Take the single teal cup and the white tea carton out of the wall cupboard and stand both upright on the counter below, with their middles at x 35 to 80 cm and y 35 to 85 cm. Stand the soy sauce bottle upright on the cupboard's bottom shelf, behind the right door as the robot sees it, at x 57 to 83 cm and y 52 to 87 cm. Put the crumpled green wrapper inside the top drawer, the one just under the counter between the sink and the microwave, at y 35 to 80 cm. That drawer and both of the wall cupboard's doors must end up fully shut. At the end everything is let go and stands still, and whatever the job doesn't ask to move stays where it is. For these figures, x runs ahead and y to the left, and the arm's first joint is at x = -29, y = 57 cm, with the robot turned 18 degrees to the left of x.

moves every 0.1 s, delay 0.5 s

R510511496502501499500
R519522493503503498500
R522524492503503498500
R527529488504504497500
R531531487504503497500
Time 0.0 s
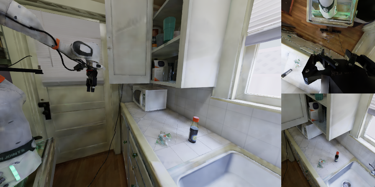C511 R406531403494598479428510569088e341445321

R535534486505503496500
R529527487503502497500
R529528487503502496495
R530529488504502496495
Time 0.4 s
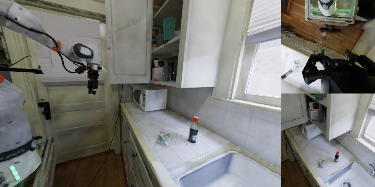C511 R410536402495598482430509571088e341445321

R533533487504502495500
R528527488503502496500
R529529487503502496500
R531530488503502496500
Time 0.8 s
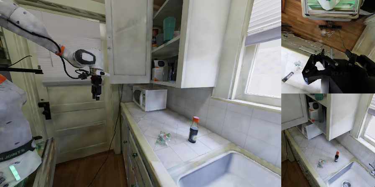C511 R417545399496599487434508575088e343444322

R534533486504503496500
R528527488503502497500
R529529487503502496500
R531530488503502496500
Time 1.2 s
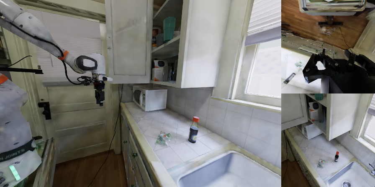C511 R425554396499600491437507577083e346444324

R534533486503502495500
R528527488502501496500
R529529487503502496494
R530531488503502496494
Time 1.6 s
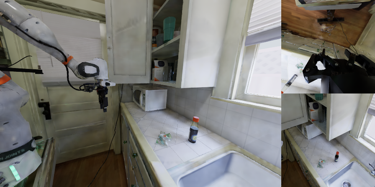C511 R433562393502600495441505580083e350443328

R534534486503503495500
R528528488502502496500
R529530488502502497500
R531531488503502496500
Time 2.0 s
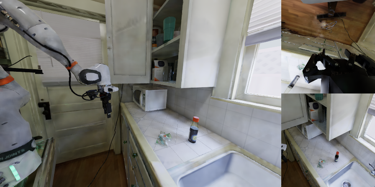C511 R441571391506600498444505583082e357443332

R535534487503502495500
R530528488502502496500
R531530488502502496500
R533531490503502496500
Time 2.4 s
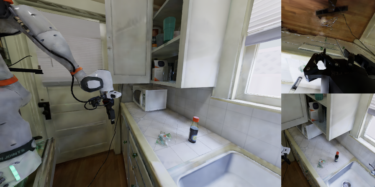C511 R448580388509600501448504585077e365443336

R538534489503502495500
R532528491502502496500
R533531491502503496495
R535533492503503496495
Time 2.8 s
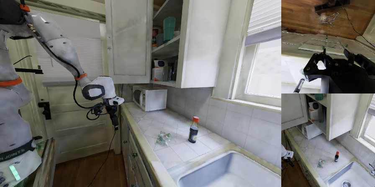C511 R455588384513599504451502587077e375445340

R538536490504503495500
R532530492503502496500
R530534495503502497500
R529537499503502497500
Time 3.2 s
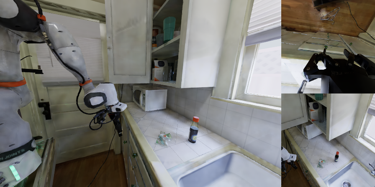C511 R463597381517598507454502589077e385449344

R531541501503502496500
R526535501502501496500
R524539504502500497500
R523541506502500497500
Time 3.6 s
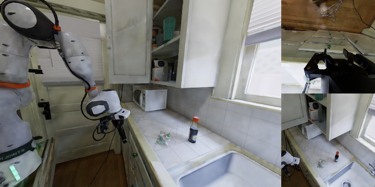C511 R470606378521597509458501591072e397454347

R523542507502499497500
R523543507501499497492
R521541507501499498492
R520535506501499498495
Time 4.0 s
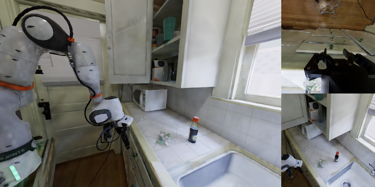C511 R476616377524597510460501592072e408462349

R518529505
R517524505
R515519504
R514515503
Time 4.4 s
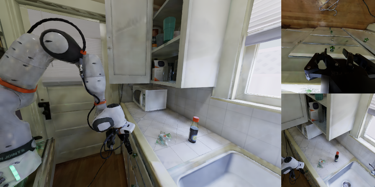C511 R480627378525596511460500592067e417471352

R512512503
R511510502
R511509502
R510507501
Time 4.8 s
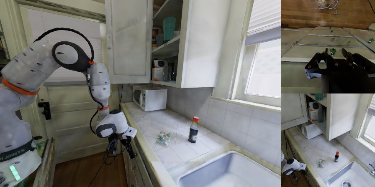C511 R483636380526596511460500592064e422480354

R509507501
R509507501
R508505501500499498460
R508503501500499498460
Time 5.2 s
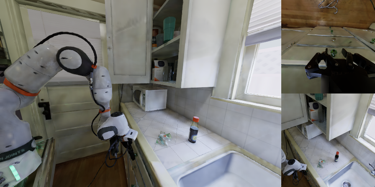C511 R484640380526596511460500592064e425483355

R507501500500499498460
R507500500500499498460
R507500500500499499460
R506500500500499499467
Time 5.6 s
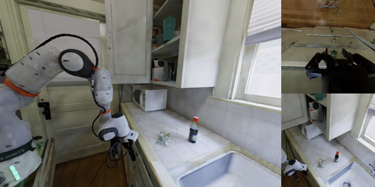C511 R485642380526596511460500592062e426485355

R505500503500499499472
R505500503500499499472
R505500502500499499472
R505500502
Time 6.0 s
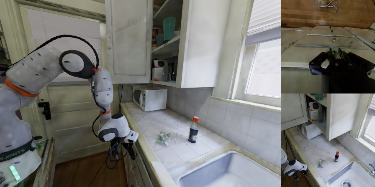C511 R485642380526596511460500592031e426486355

R505500502
R505500502
R505500502
R505500502
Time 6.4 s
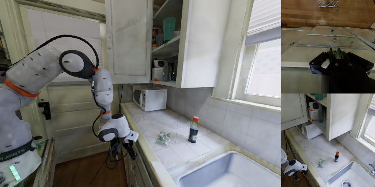C511 R485642380526596511460500592028e426486355

R505500502
R505500502
R505500502
R505500502
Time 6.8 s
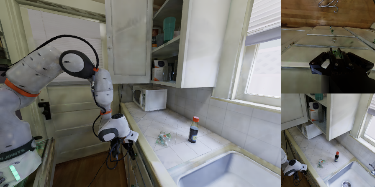C511 R485642380526596511460500592028e426486355

R505500502
R505500502
R505500502
R505500502
R505500502
R505500502
R505500502
R505500502
R491500497500499501490
R477500492499499503490
R474500491499499503490
R460500485498499505490
R446500480497500507490
R439500477496500509490
R430500474496500510490
R425500472495500511490
R426500473495500511490
R424500472495500512490
R423500471495501512490
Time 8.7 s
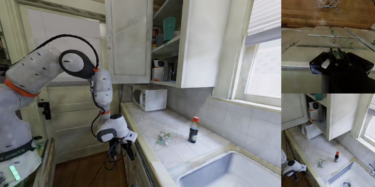C511 R483642379526596511460501591028e426485355

R427500473495501511490
R427499473495501511490
R429499474495501511490
R433499475495501511490
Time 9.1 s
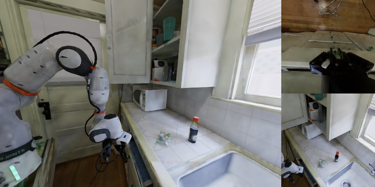C511 R471643374521597509459501591028e424482355

R444499479496501509490
R448499481496501508490
R453499483497501507490
R455499484497501507490
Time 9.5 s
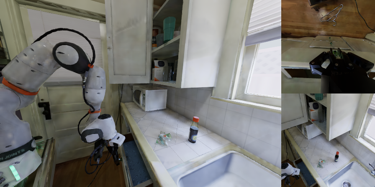C511 R458643370516599507459500591028e422479354

R458499485497501507490
R459499485497501507490
R461499486497501507490
R461499486497501506490
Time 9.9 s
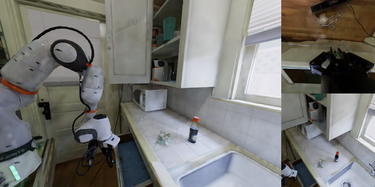C511 R449643366511599505458500591028e421478354

R464499487497501506490
R464499487497501506490
R464499487497501506490
R466499488497501506524
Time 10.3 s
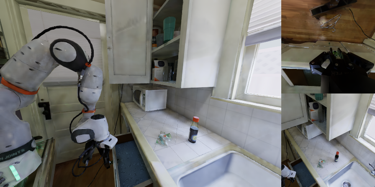C511 R445643365510599504458500591028e421477354

R468499489497501506524
R470499489497501505524
R476498491498502504516
R482496492498502503508
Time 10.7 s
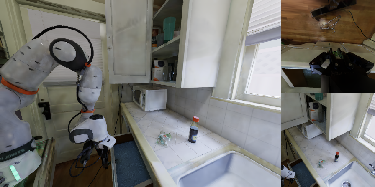C511 R443643364508600504458500591028e420477354

R485496492498502503500
R488495493499502502500
R492495495
R496494497
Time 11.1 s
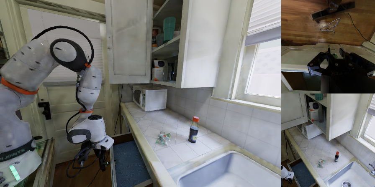C511 R439643363506600503458500591048e420477354

R499494499
R501495501
R501497501
hold
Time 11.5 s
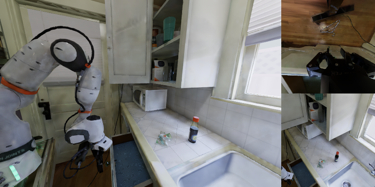C511 R435644361504600502458500591052e420477354

hold
R500502500
R499502500
R500502501
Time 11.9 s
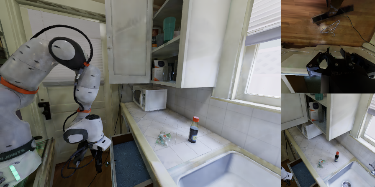C511 R435642361504600501459500591052e419475354

R500502501
R500502500
R500502500
R500502500
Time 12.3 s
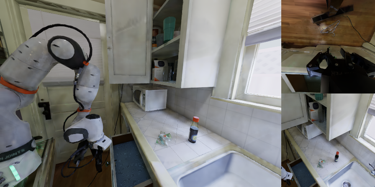C511 R435642361504600501459500591052e419475354

R500502500
R500502500
R500502500
R500502500
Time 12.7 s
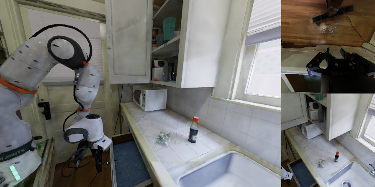C511 R435642361504600502459500591052e418474354

R503486501
R505469502
R509446503500500500509
R510426504500500500509
R516414504500499499512
R511430502500499499505
R514430501500498498500
R525439501501495498500
R539443503501493498500
R547453503501491498506
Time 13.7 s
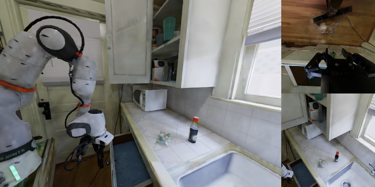C511 R438633362503600501459500591062e411466351

R550462504501491498506
R549471504501491498505
R535482504501492499500
R535485505501492499500
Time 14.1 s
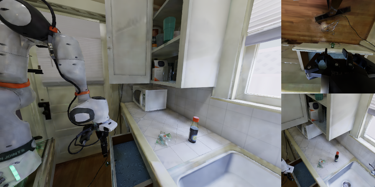C511 R445614363504600501458500591067e394452344

R537485506502492500500
R543483508502491500500
R536487508502493500500
R538487509502493500505
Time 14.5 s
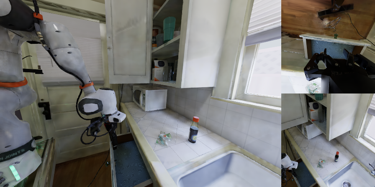C511 R459603364506600502452501588073e388449341

R540488510503492500505
R545486511503491500500
R537489510503493500500
R538489510503493500500
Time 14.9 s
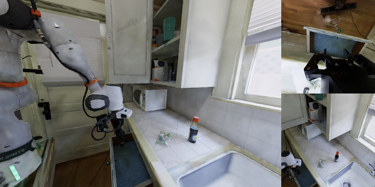C511 R468598364508600502446502584073e389449340

R540488512503493500500
R545485513504492500500
R537489512504493500500
R539488512504493500510
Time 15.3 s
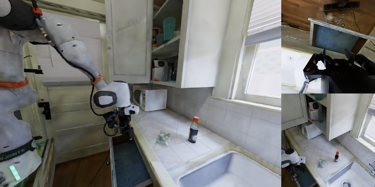C511 R479593364509600503441502581079e391450340

R541488512504492500510
R546485514504491500507
R538489513504493500500
R540488514504493500500
